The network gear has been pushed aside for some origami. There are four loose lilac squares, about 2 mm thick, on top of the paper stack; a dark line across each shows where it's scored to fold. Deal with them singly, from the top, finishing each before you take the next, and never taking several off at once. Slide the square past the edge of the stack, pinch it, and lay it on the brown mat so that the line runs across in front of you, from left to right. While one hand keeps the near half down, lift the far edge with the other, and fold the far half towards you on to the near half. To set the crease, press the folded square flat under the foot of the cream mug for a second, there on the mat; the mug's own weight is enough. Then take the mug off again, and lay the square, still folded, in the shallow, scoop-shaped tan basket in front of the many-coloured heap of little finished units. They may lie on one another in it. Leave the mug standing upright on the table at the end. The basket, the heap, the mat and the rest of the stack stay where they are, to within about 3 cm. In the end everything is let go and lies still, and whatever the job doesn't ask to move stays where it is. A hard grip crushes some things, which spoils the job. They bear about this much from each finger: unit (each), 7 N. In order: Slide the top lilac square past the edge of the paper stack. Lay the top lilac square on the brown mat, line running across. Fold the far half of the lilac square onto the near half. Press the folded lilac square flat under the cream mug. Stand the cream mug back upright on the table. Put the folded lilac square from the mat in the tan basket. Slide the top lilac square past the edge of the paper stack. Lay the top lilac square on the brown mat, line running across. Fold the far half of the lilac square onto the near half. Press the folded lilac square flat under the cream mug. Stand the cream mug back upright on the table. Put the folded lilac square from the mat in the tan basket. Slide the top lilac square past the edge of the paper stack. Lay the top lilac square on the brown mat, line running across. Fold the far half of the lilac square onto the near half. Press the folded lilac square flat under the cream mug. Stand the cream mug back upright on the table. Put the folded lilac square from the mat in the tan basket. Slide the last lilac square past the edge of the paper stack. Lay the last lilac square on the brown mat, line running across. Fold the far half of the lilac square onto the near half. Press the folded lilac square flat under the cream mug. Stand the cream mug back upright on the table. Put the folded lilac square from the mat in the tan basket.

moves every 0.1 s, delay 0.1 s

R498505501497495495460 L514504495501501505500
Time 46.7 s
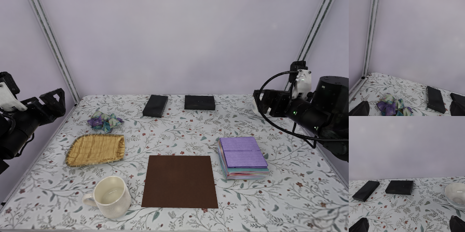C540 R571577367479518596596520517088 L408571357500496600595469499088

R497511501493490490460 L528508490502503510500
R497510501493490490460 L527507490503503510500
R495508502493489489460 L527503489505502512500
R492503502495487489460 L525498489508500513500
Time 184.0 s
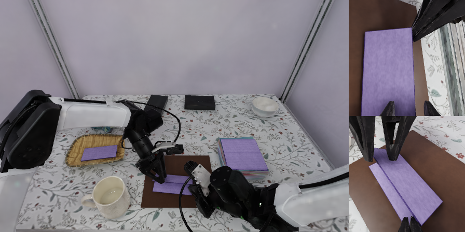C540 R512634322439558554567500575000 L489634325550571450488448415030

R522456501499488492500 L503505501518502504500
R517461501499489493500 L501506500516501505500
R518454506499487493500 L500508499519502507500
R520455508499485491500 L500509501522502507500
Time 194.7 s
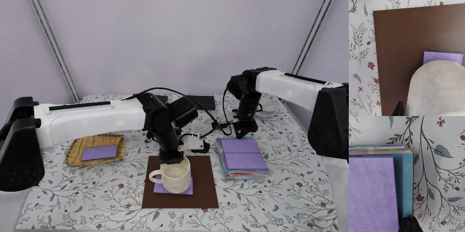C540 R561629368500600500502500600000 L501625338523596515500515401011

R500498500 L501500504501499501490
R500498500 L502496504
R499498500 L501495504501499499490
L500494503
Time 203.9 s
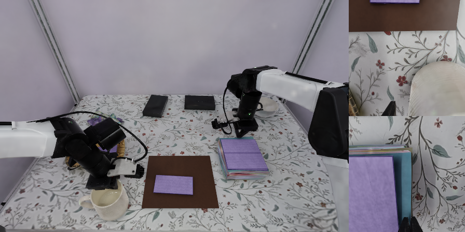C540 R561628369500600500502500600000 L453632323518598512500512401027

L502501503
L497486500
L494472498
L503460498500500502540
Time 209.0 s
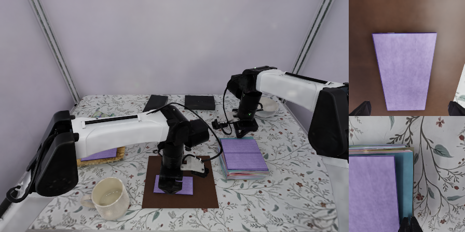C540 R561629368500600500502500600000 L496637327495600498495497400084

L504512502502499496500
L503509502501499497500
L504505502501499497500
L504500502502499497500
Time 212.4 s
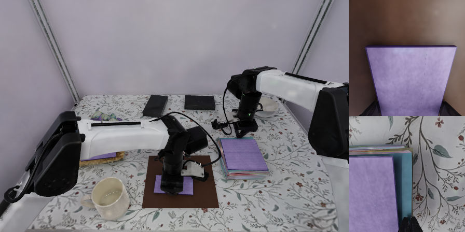C540 R561629369500600500502500600000 L497644327498600500495500400064

L502493500501500498500
L504484501502500496500
L505472502503500493500
L507459503505500490500
L493447509505499491500
L479434514506497491500
L463424523507496492500
L468433522507496493500
L460436523506497495500
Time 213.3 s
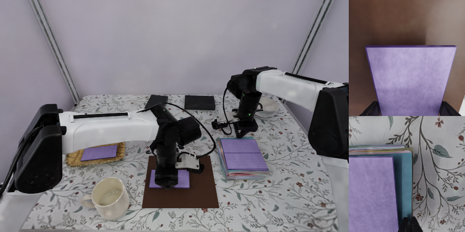C540 R561629369500600500502500600000 L492634330503600502499502400064

L458452519505498497500
L451460519504498499500
L449461521505498499500
L464463517506499497500
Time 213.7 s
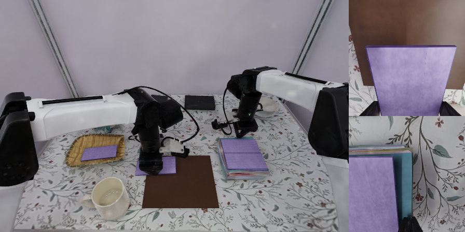C540 R561629369500600500502500600000 L481626336503600502504502400064

L465467516506500497500
L463472516507500497500
L456475520507499498500
L465474519507499497500
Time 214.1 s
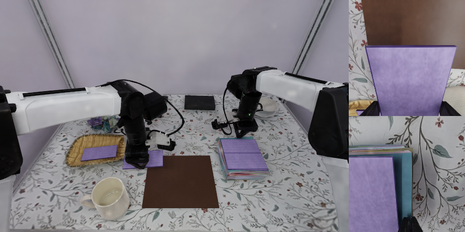C540 R561629369500600500502500600000 L470624340501600501507501400064

L467472522509500496500
L467473522509501496500
L459475524509500496500
L467474521509500496500
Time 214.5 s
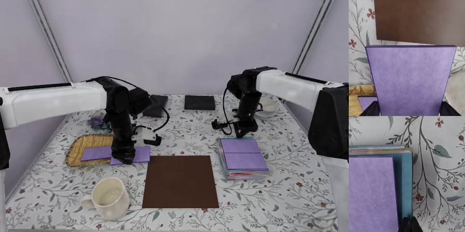C540 R561629369500600500502500600000 L459624344501600500510500401064

L467475522510500496500
L468477521510501497500
L462479523509500497500
L468478521509500497500
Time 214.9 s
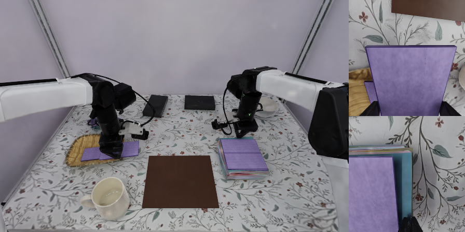C540 R561629369500600500502500600000 L449624349501600501513501401064

L467481522510499498500
L469485521510500498500
L464489524510500498500
L471487521510500498500
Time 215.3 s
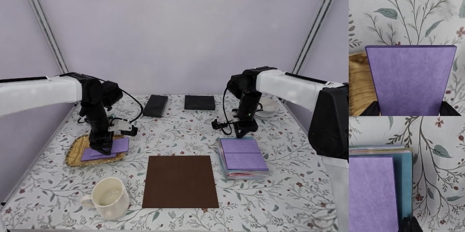C540 R561629369500600500502500600000 L439626354501600502517501401064

L471491523510500498500
L474497522510501499500
L470504523509500499500
L476501519509500500500
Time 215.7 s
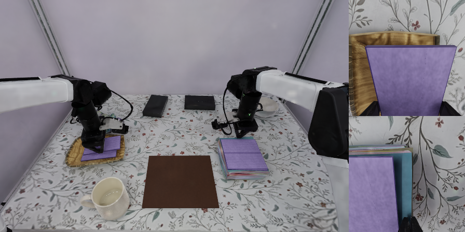C540 R561629369500600500502500600000 L430629359502600504519503402064

L481510514503500501500
L489521508497502503500
L492519505497502503500
L495514503497502503500
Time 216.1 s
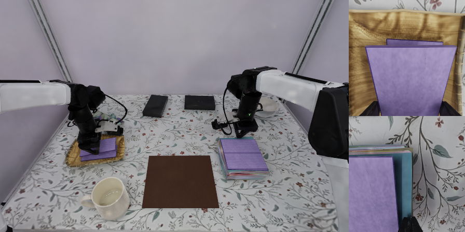C540 R561629369500600500502500600000 L424637361501600500521500402064

L496502506501502502500
L497494508504502501500
L497492509504501501500
L497491508505501501514
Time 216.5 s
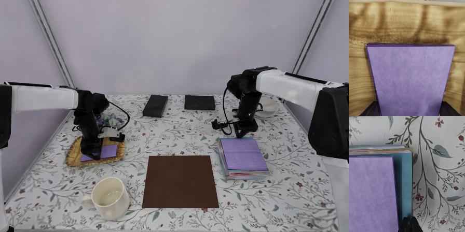C540 R561629369500600500502500600000 L424642360499600495520495402064

L497491508505501501513
L497491509505501501509
L496491508504501501500
L496490506504501501500
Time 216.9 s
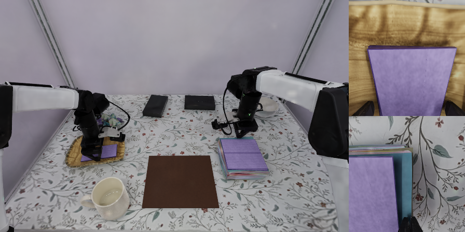C540 R561629369500600500502500600000 L424642361500600496520496402077

L496490506504501501500
L498479508507500499500
L499467509510500497500
L502451511515500495500
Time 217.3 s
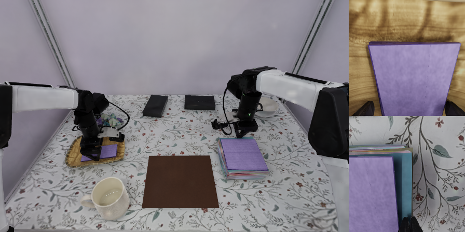C540 R561629369500600500502500600000 L423641362498600497519497402077

L504438512519500494500
L504451509515500495500
L502470504509500497500
L502489500
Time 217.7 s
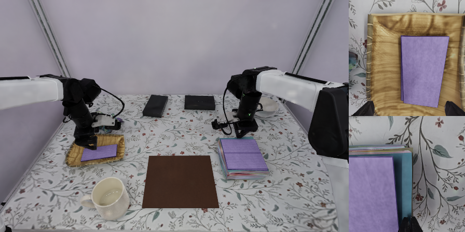C540 R561629369500600500502500600000 L423627365503599512519511403077

L501497499
L501497499
L501497499
L501497499
L501497499
L501497499
L501497499
L501498499
L501498499
L501498499
hold
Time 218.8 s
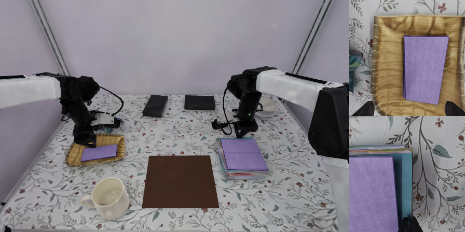C540 R561629369500600500502500600000 L423625365503599514519513403077

hold
hold
hold
R500500500500500500540 L513496494503502499484
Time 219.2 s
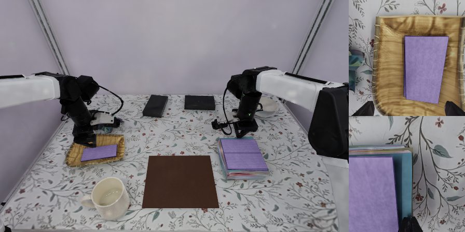C540 R561629369500600500502500600000 L423625365503599514519513403077

R500500500500500500540 L526491488507504498484
R500500500500500500540 L525491489507503498490
R500500500500500500540 L532489489510504497500
R500500500500500500536 L533490493512503496500
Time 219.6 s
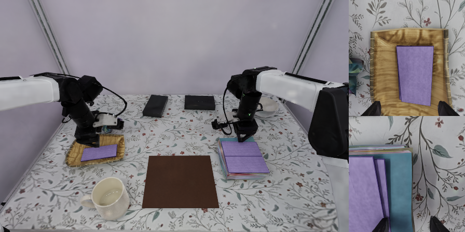C540 R561629369499600500502500600052 L430622361505598518515517403061

R500500499500500500519 L536492490513503496500
L542490489514503496500
L545489491516503495500
L544490493516502495500
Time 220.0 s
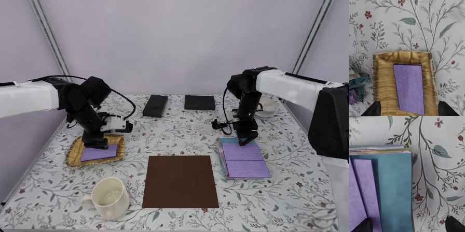C540 R561629369499600500502500600079 L441618356510596528509527404061

L543493494516502495500
L544494496516502495500
L545495496517502495500
L546495496517502494500
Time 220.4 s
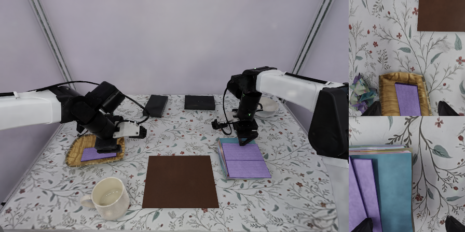C540 R561629369499600500502500600079 L454616351516591539503539408061

L547495497517501493500
L547494498518501493500
L548494498518501493500
L548496497518501493500
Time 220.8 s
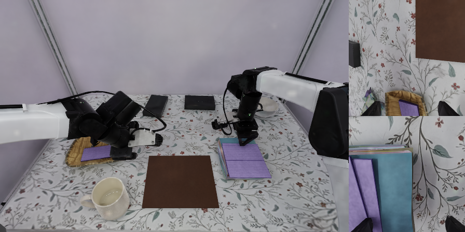C540 R561629369499600500502500600079 L468615347522584549498551414061

L548499497517501493500
L547504497516501494500
L547508496516501495500
L547509495516501495500
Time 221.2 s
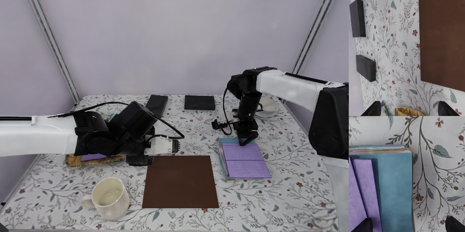C540 R561629369499600500502500600079 L483612343530575560496563423061

L548508493517501494500
L548507493517502493500
L548505492517502493500
L548505491518502493500
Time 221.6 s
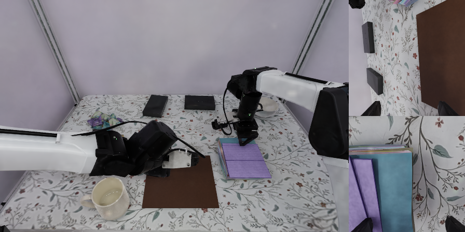C540 R561629369499600500502500600079 L496615338536566567494573432061

L548505490518502493500
L549503489518503492500
L550500488519503491500
L552496488519503490500
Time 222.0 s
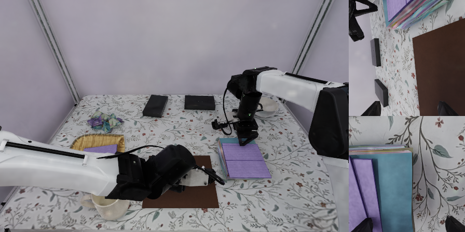C540 R561629369499600500502500600079 L508619332541556572490581442061

L553494487519503489500
L552494486518503489500
L550495486518503489500
L547495486517502490500
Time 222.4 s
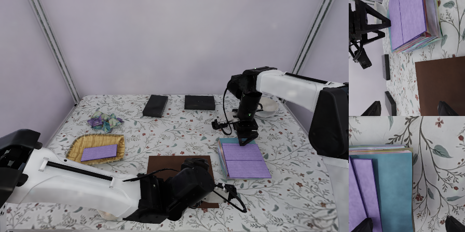C540 R561629369499600500502500600079 L523621326549544576490589455061

L536494491514501491500
L530494493512500492500
L525494494511500492500
L525495495510500492500
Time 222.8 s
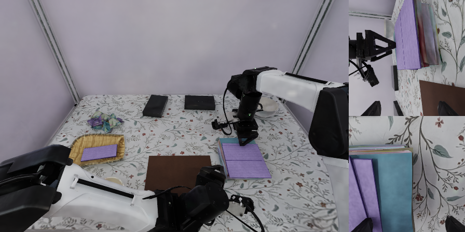C540 R561629369499600500502500600079 L533622322554533577491594466061

L522499493509500493500
L519500493507500494500
L516499495506499494500
L515499496506499494500
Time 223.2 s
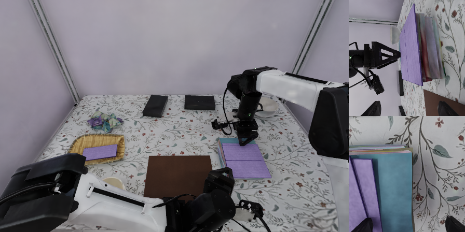C540 R561629369499600500502500600079 L538622320557527578493596472061

L514499496505499495500
L513502496505499495500
L512503496505499496500
L509502497504499495500
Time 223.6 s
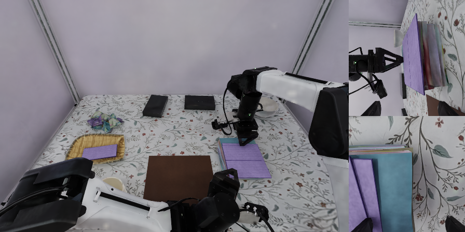C540 R561629369499600500502500600079 L541621319558523578494597476061

L507502498503499496500
L505501499502498496500
L505502499502498496500
L505502499501498496500
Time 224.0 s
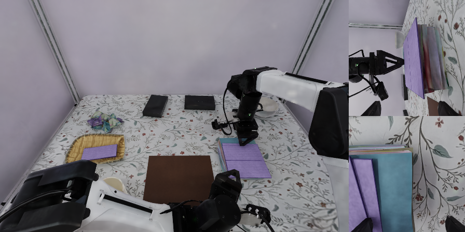C540 R561629369499600500502500600079 L542621319558522578494597478061

L504503499501498496500
L503503499501499497500
L502501500501499497500
L501498501
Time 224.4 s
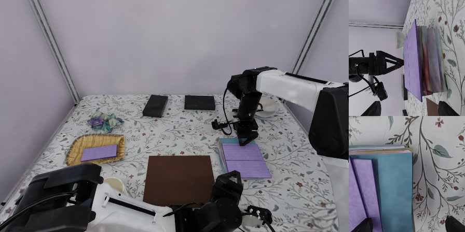C540 R561629369499600500502500600079 L543623318558520579496598479061

L501497501
L500497500
hold
hold
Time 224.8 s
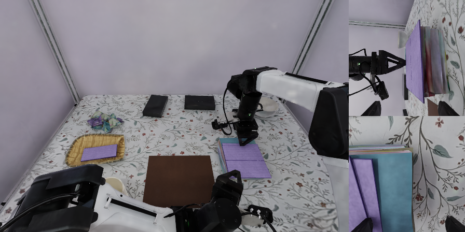C540 R561629368499600500502500600079 L543622319558518580498598479061

hold
R500500501500500500508
R500500501500500500508
R500500501500500500506
hold
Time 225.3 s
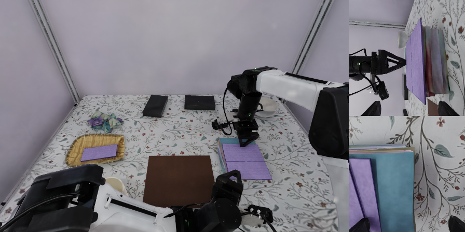C540 R561629368500600500502500600086 L543622319558518580498598479061

R499500503
R499500503
R499500503
R499500503
R499500503
R499500503
R499500503
R499500503
hold
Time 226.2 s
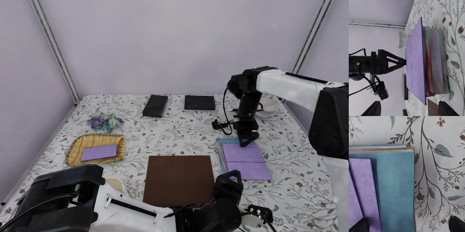C540 R561628368500600500502500600086 L543622319558518580498598479061

hold
R500502500
R500502500
R500503500
R500502500
R500502500
R500492501 L507505502
R501482502 L513511504500501500500
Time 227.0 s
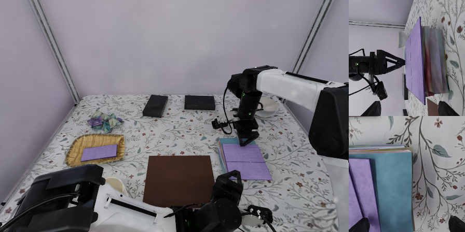C540 R561628369499600501502500600086 L543622319558518580498598479061

R501474502 L517513507
R502474499 L517515509
R503480494496500499500 L513516509500502501500
R504487492494500499500 L511512509
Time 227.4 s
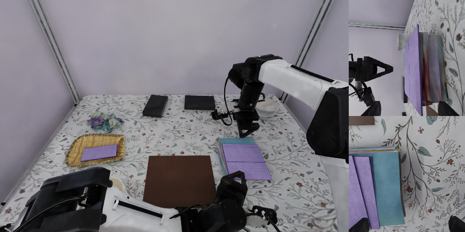C540 R560619372498600505502495600086 L547624319559518579498598479061

R505494491494500499500 L508508510
R504499492494500499500 L508506513
R504503493495500499500 L508506515
R504504495496500499500 L508506516
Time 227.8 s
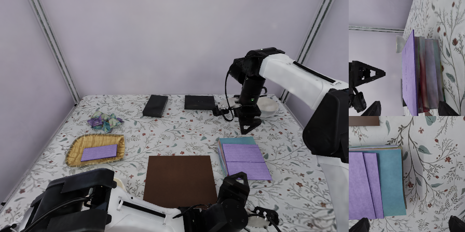C540 R560615371498600503502497600086 L549625319560518578497598480061

R503505496497500499500 L507507515
R503504497 L506508515
R503504498 L507508516
R503504498 L506508514
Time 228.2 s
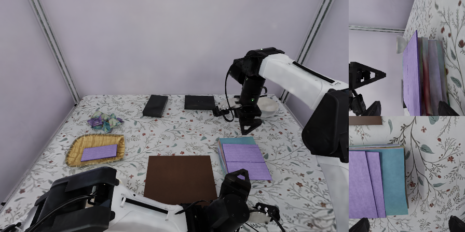C540 R560615370499600502502498600086 L550625322560518578498598480061

R503503498 L504508512499499501495
R502502499 L502508510499499501495
L503507508500499501495
L503506508500499500495
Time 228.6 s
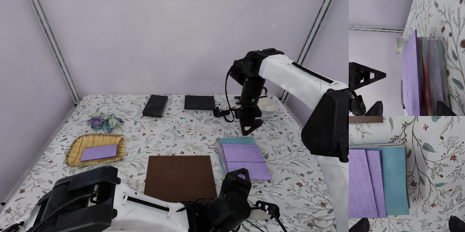C540 R561616370499600500502500600086 L551625323560518578497598479057

L503505508500499500495
L501506508500499500495
L500505506500500500495
L500502503500500500495
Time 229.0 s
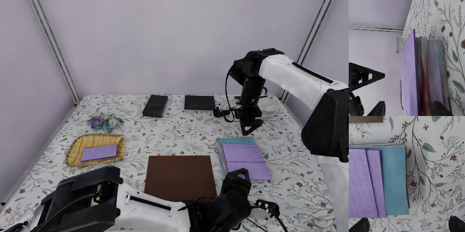C540 R561616370499600500502500600086 L552627324559519578497598479050

L501499500500500499495
L501497498500500499495
L501497498500500499495
L501499498500500499495
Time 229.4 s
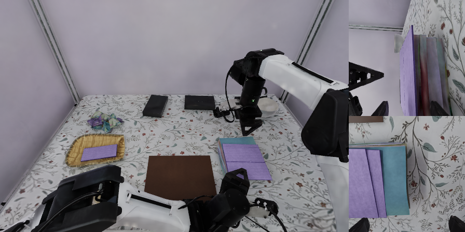C540 R561616370499600500502500600086 L551627325559519579497598479043

L501499498
L501499498
L501499498
hold
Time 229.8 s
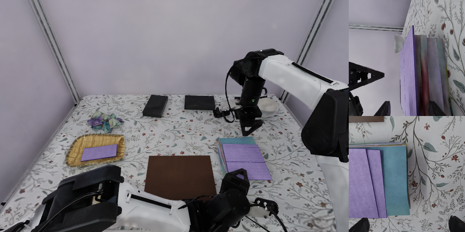C540 R561616370499600500502500600086 L552627325559519579497598479040

hold
L500500500500500500495
L500500500500500500495
L500500500500500500495
L500500500500501500495
L500500500500500500495
